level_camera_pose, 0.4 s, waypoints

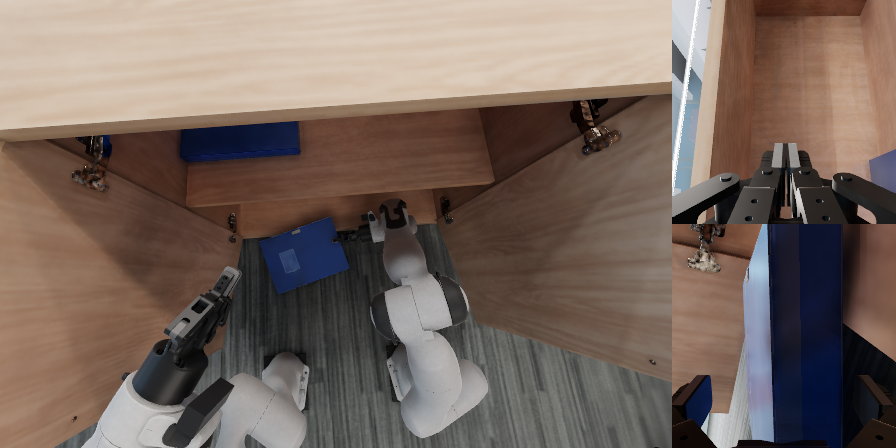R 4 1078 169, -96 22 -16, 18 96 23, 85. L -154 382 -1, 47 1 88, 0 100 -1, 1. Camera 1148, 1 98 21, 100 -1 0
R501769292404522484518596523085 L461595250547501588500600499001

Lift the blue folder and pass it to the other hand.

R496769291404522484518596523085 L461595250547501588500600499000
